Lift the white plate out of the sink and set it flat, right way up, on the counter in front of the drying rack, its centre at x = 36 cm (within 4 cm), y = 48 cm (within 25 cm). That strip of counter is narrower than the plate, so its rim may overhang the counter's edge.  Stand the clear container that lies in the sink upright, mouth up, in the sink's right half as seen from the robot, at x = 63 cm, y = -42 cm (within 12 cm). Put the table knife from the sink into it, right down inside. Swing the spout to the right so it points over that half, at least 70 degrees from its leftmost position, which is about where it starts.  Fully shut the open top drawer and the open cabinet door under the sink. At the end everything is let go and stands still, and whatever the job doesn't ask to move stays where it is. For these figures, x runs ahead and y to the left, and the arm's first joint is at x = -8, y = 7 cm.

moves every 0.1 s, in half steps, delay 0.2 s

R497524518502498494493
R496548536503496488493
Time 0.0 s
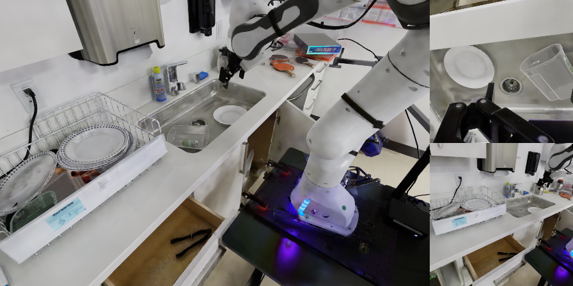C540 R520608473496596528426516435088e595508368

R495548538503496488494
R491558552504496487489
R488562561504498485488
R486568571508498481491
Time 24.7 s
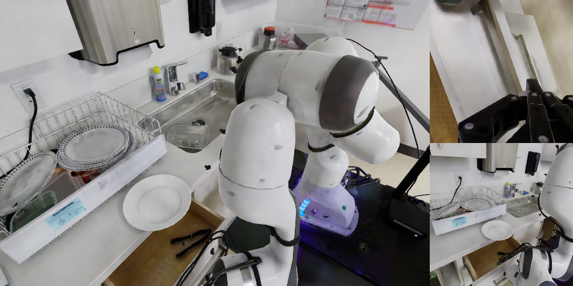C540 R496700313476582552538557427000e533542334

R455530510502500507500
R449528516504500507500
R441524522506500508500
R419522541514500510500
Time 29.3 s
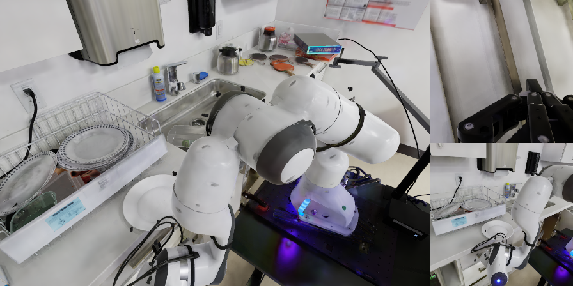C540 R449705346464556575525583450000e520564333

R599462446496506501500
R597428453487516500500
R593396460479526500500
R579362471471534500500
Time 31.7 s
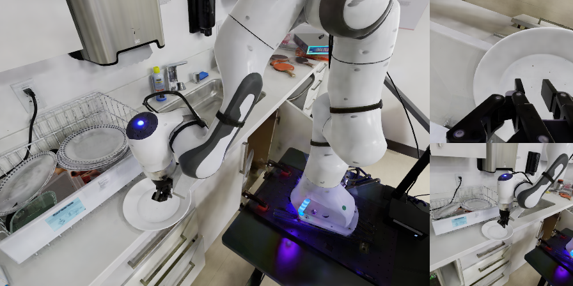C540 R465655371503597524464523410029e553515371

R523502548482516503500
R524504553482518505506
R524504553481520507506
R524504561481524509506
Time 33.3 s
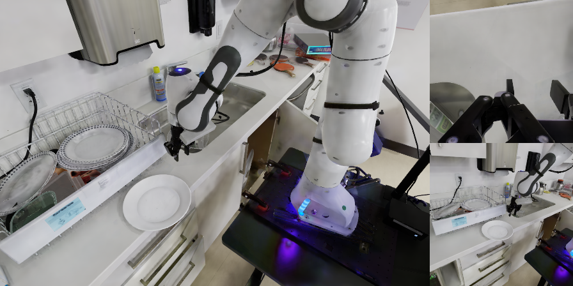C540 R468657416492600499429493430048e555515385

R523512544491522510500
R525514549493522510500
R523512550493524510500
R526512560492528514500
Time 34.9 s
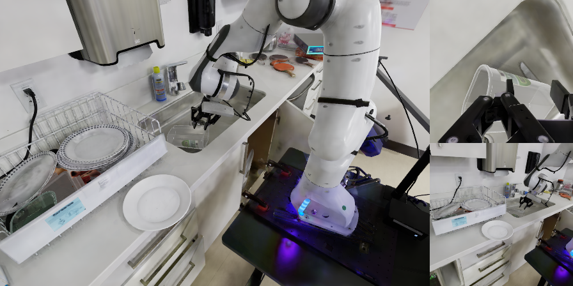C540 R484659468462592500409463483048e557520403

R508516573491532518500
R505516574491532518500
R503516574490530520500
R495530561489526518500
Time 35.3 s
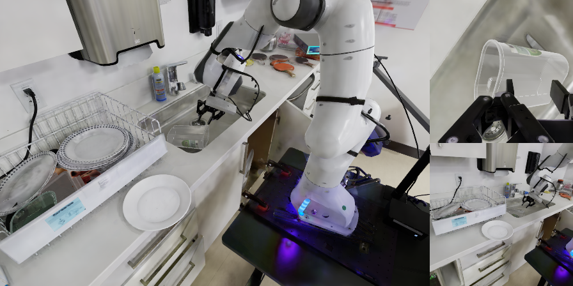C540 R487660481456590505410456497048e557522408

R488540547489522516500
R483546530492516512500
R478546519493514510500
R476542505493508508500
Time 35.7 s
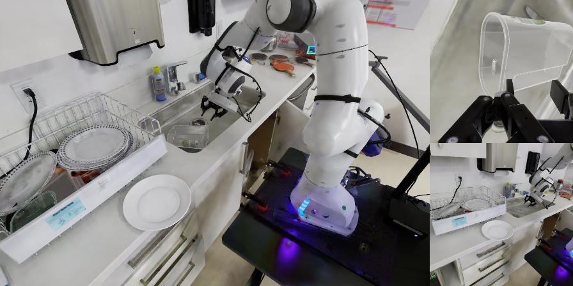C540 R490663493451587509414450509048e557526415

R476536497494506507500
R476532491496504505500
R479528488496504505500
R481524488497504503500
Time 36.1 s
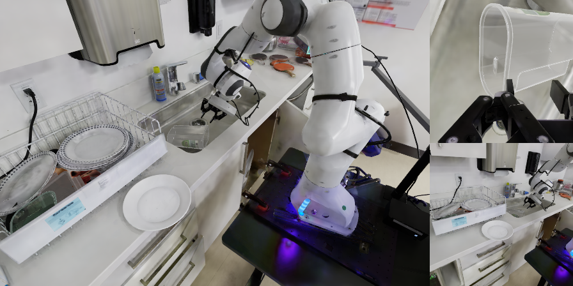C540 R489668496449586509415449513048e555530420

R482524489
R482524489
R485520487
R487516486
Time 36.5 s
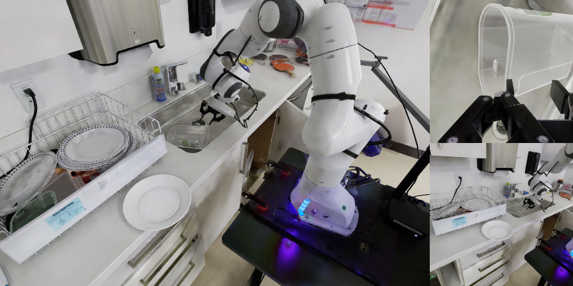C540 R488672496449585509416448513048e554533422

R489510486
R489506486
R489504486
R489504486
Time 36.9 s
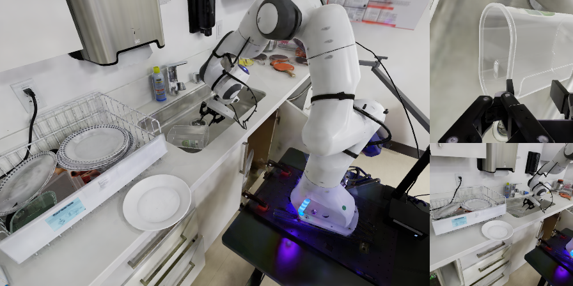C540 R487673496449585509416448513048e554534423

R491506487
R496504491
R500502494
hold
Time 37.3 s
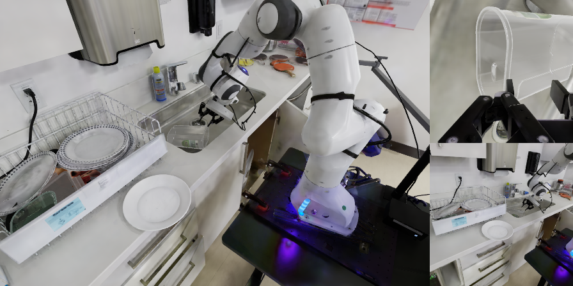C540 R486673495448585509416447515048e553534423

hold
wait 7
R499514498501500502500
R496530499500500506500
R494546500502500509500
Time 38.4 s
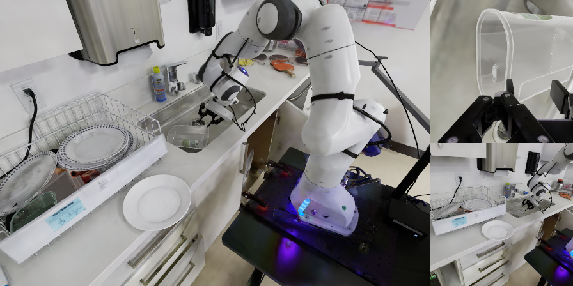C540 R486674495448585509416447515048e553534423

R493556504502500509500
R486554513504500509500
R478548519503500511500
R469540522503500511500
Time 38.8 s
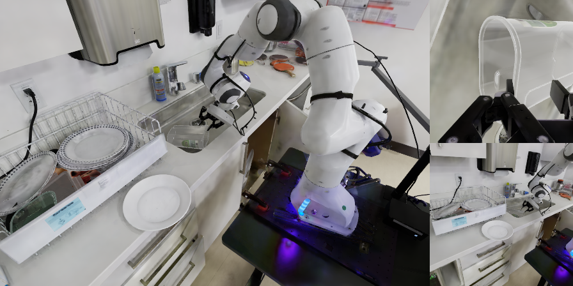C540 R486679492444583509419444515048e554537426

R464534523502500513500
R462532524502500513500
R460530522502500515500
R469524520501500511500
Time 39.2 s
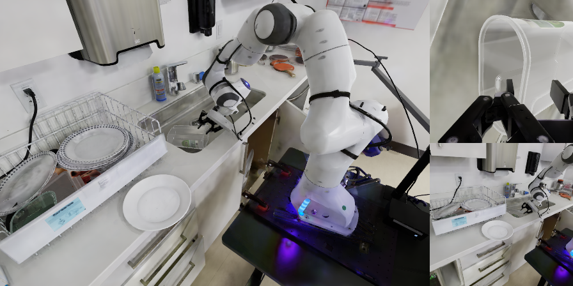C540 R483684493441580510421440514048e553542430

R478516519502500509500
R483510516500500506500
R485504514
R488504513500500506460
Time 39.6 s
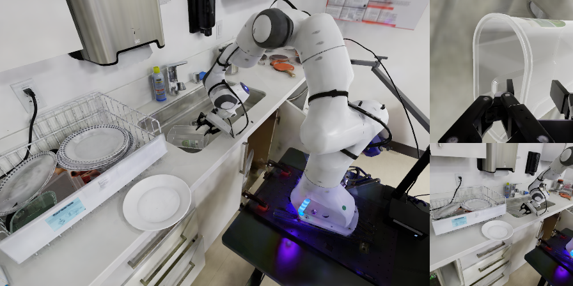C540 R481687494439578511423438514048e553545432

R488504513501500504460
R491506510501500504460
R494506507499500502465
R501512498501498498467
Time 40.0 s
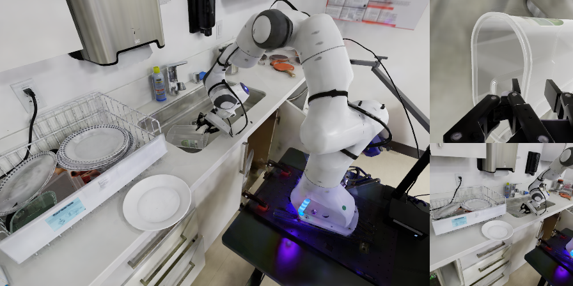C540 R479686496436576511425435514033e553545433

R504518493499498496469
R505518491499498496469
R505518491499498496469
R505516491
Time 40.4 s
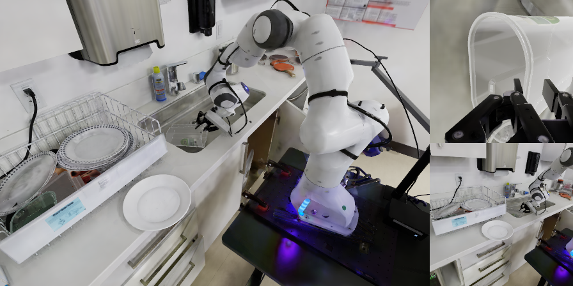C540 R479685497435575512426434514031e554545433

R505516491
R505516489
R505516489
R498498491
R490478493
R483456495
R478438496
R476424497498500493471
R474420495498500493473
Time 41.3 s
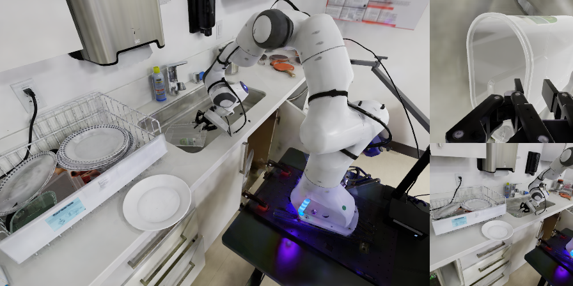C540 R476682497434575511426434512027e553544432

R469414493498500491476
R466412494498500491479
R459408496498498491483
R454406501498498491486
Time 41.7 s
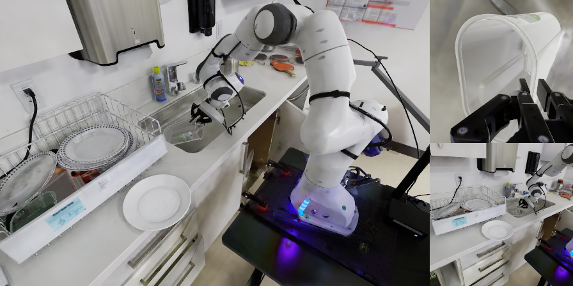C540 R470672498434575510426433511016e553540429

R455412504498498491490
R457416504496498491494
R474438503496500493500
R487452500495502496500
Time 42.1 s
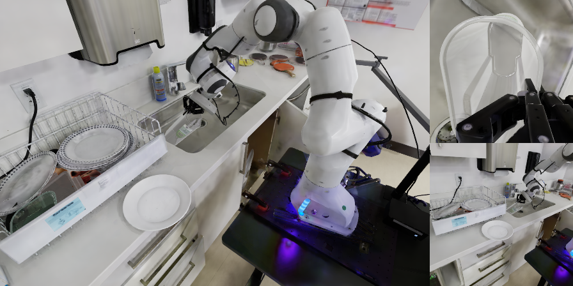C540 R461661499436576508424435508004e551537424

R500462500
R507468498
R507468498
R505468497
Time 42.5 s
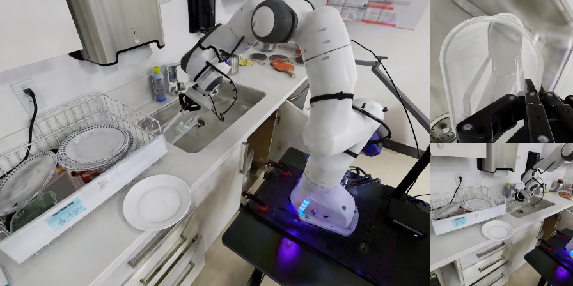C540 R458658500437578508423437508004e549536422

R504470495
R502476494
R505488491
R507500492
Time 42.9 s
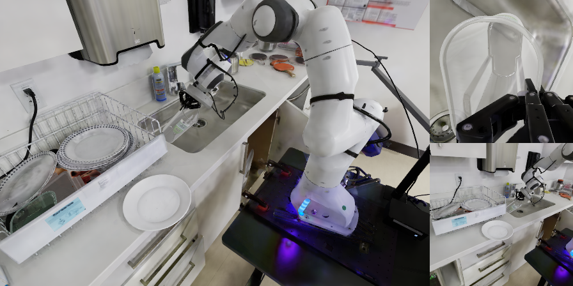C540 R458654500437577507423437509004e550535421

R506506493
R505506497
R502504501
hold
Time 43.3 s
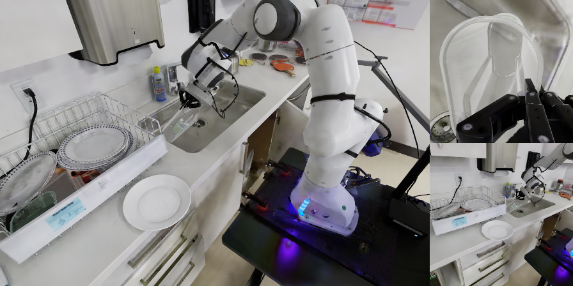C540 R458654499438578507423437510004e550534420

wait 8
R521496521506492495496
R545494538509484492496
R565490554510480488496
R576488562510476486496
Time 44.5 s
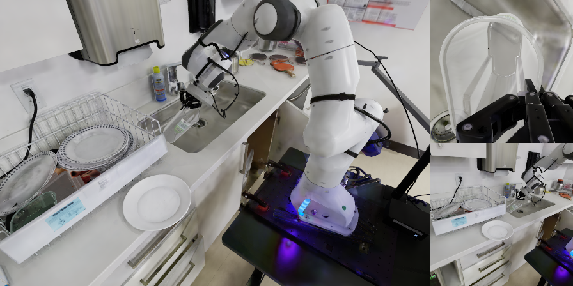C540 R461654501439579507421439506004e551534420

R578486562510476486496
R574488559508474486496
R571490558509474484496
R569494558511472482496
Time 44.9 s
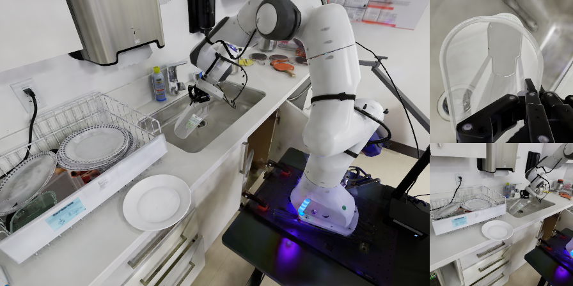C540 R473652510446584504416446494004e553533422

R546498543508480488496
R543504544508480488496
R546510551509478484496
R554514564511476478496
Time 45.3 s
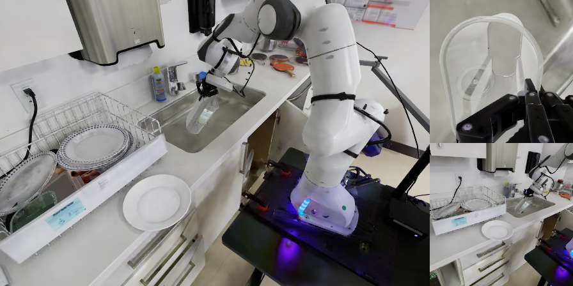C540 R483650518453588503413454484004e555533423

R557520575510476474496
R557526583510478472496
R547528580510482472496
R543534581509484469496
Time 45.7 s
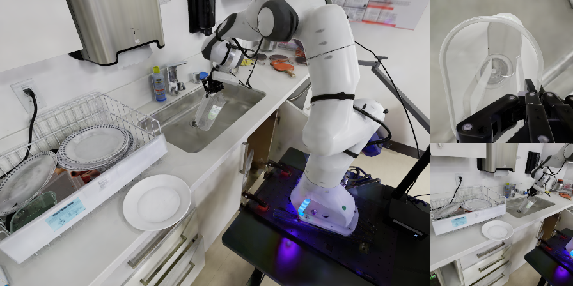C540 R494650526464593503410466472004e555535426

R539538582510486467496
R530536575509490469496
R531538580510490467496
R535540581510490465496
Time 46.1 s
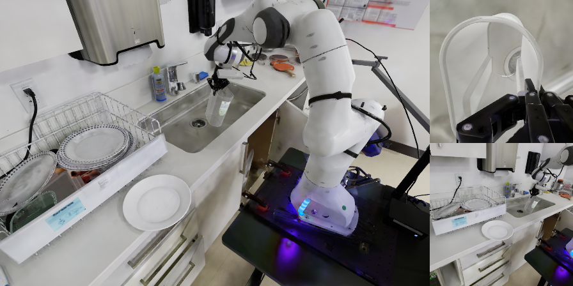C540 R502653536477597506409480465004e554540429

R527534570508492471496
R524534567508492473496
R520534560507494475496
R515530550506494479496
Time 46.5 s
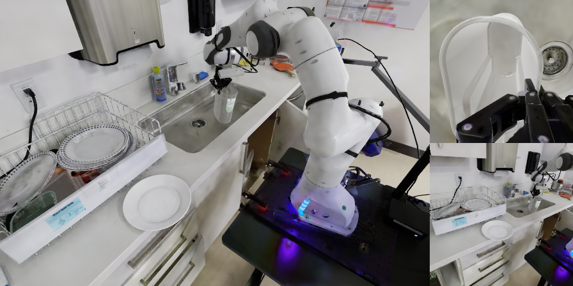C540 R509656546493599510409498460004e550548433

R509532542505496483496
R504534535504496487496
R500530527501496490496
R498530520500498492496
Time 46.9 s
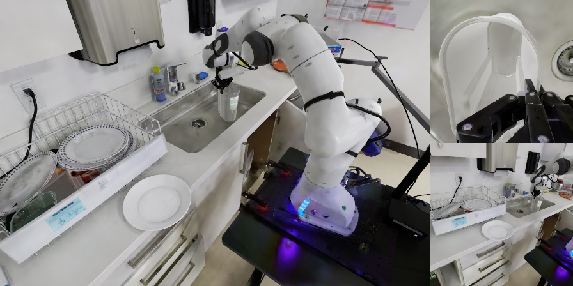C540 R512659552501599513410507458004e548554435

R496530515
R495532511
R495532509
R495534509
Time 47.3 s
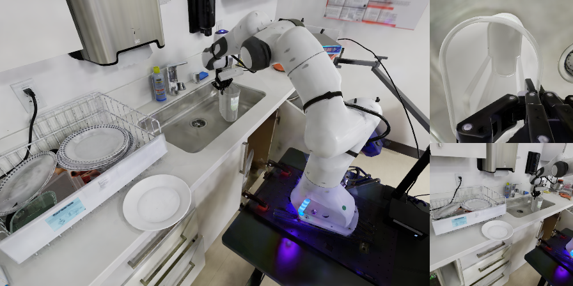C540 R513661553503599513410509457004e547557437

R495534509
R495528509
R495522511502498499532
R495518511502498499532
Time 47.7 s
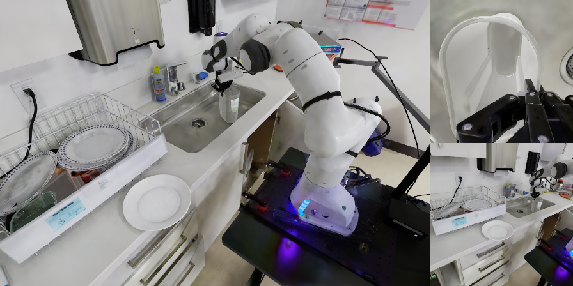C540 R513664553504599513410509457004e547559437

R495514511502498499531
R495516511502498501520
R493518508502498501511
R496518507
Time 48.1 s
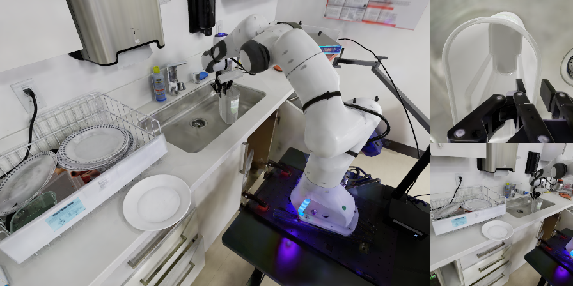C540 R513664553504599513410510457035e547559438

R496514507
R496508505
R497502503
hold
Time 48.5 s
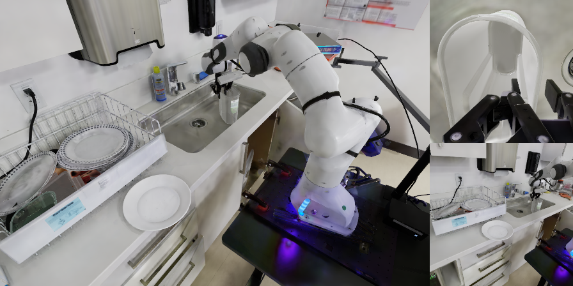C540 R512667554505599514410510457036e546561438

hold
hold
hold
hold
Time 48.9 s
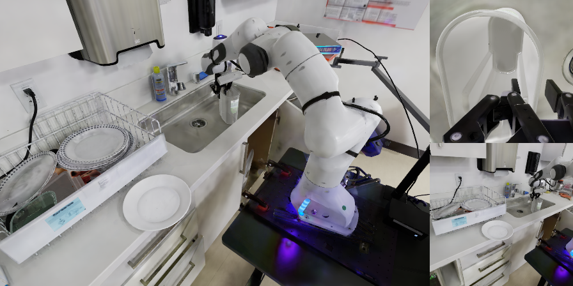C540 R512667555505599514410510457036e546561438

R499500496
R499500496
R499500496
R499500496
R499500496
R499500496
R499500496
R499500496
R499500496
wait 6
R501468498
R500442500
R496416491
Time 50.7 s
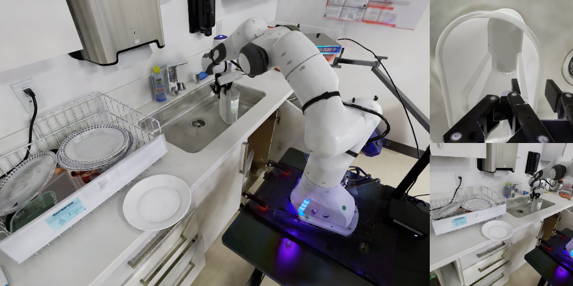C540 R512666554504599514410510457036e547560438

R495402480497498497500
R483420451495494494500
R473444428494490492500
R469468414495488490500
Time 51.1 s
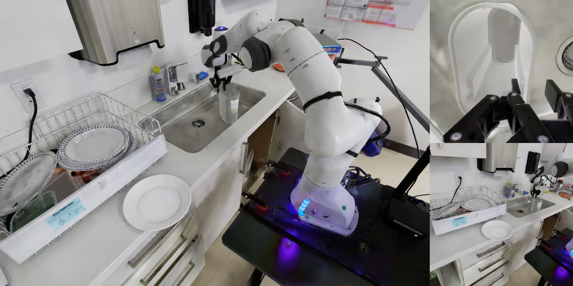C540 R510656555502599514410508456036e547556436

R467488407493488490500
R467496405495486490500
R469498408496486491500
R482496432498490491500
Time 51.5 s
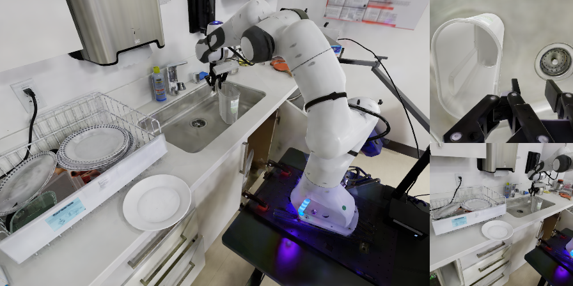C540 R502650542502599511414507450036e546547429

R479502438500490494500
R476510439500490494500
R470518433500488494500
R477514450502492494500
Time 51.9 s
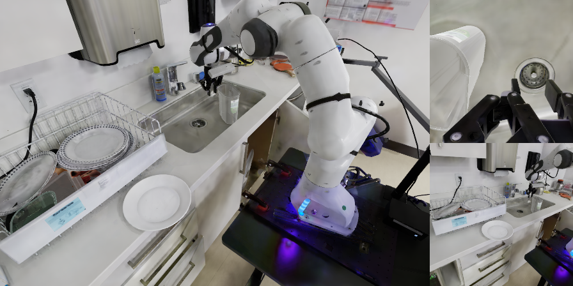C540 R497651532503600508417507445036e544543425

R473520448502492494500
R471526450503492497500
R466532444503490497500
R474526459503492497500
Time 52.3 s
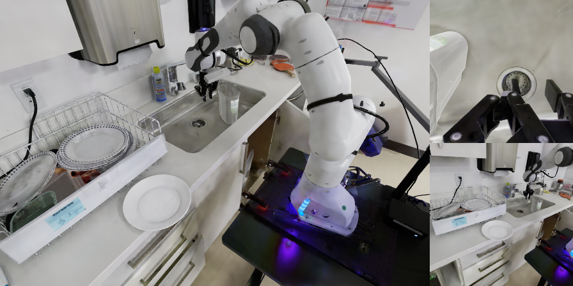C540 R491654522502600506420506440036e543540421

R474530459503492497500
R471532458503492497500
R465540454503490497500
R475532466503492497500
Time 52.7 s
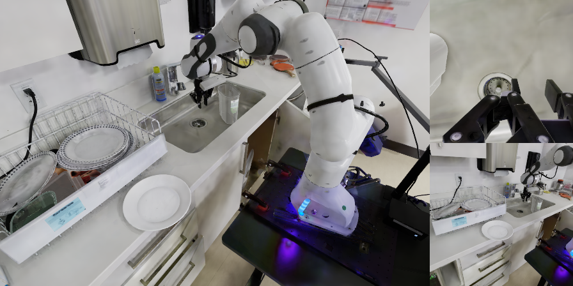C540 R485659513501600505423504436036e541540419

R470536466503492497500
R468542468503492497500
R461550462503492497500
R470544475504494495500
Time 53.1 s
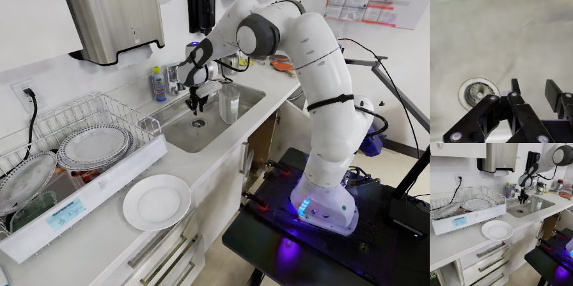C540 R479664505500600504427503432036e539540418

R466550473505492497500
R462554472505492497500
R456560466503492497500
R467550478503494497500
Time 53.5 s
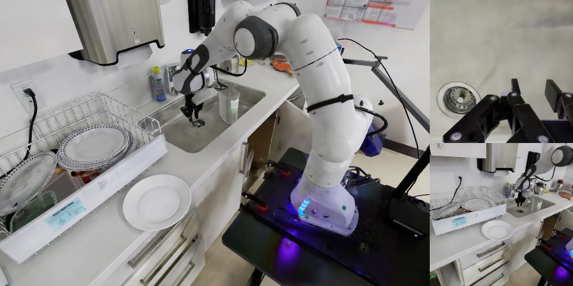C540 R473670497499600503430501428036e537541416

R463552477503492497500
R460552474504492499500
R453558468502490499500
R464548479504492499500
